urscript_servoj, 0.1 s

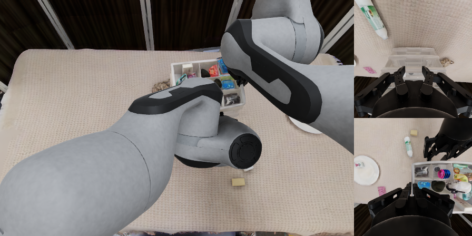R joints -4 19 13 -103 -5 117 136, 610 -167 229, -8 -1 -100, -18 98 1, 5. L joints -12 17 -25 -127 66 149 34, 505 -79 141, 49 9 -87, -18 98 0, 52. Camera 239 24 860, 35 0 -94, 6 -100 2
servoj([-0.0630, 0.3341, 0.2208, -1.7966, -0.0797, 2.0353, 2.3665]) # right
rq_move(240) # right
servoj([-0.2031, 0.3043, -0.4349, -2.2205, 1.1457, 2.6076, 0.5965]) # left
rq_move(98) # left

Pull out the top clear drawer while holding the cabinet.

servoj([-0.0645, 0.3315, 0.2235, -1.8001, -0.0798, 2.0338, 2.3677]) # right
rq_move(254) # right
servoj([-0.2130, 0.2803, -0.4436, -2.2532, 1.1474, 2.6067, 0.5695]) # left
rq_move(0) # left
